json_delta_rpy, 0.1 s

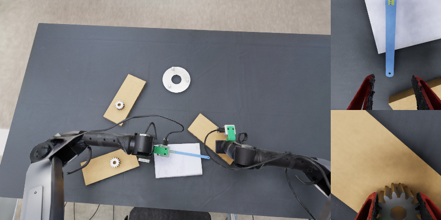R 355 -254 37, 24 -1 -97, -1 -100 0, 42. L 340 79 54, 0 2 -100, -98 18 0, 40. Camera 310 -7 872, 24 1 -97, -1 -100 -1

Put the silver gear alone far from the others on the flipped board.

{"right": {"grip": 0.62}}
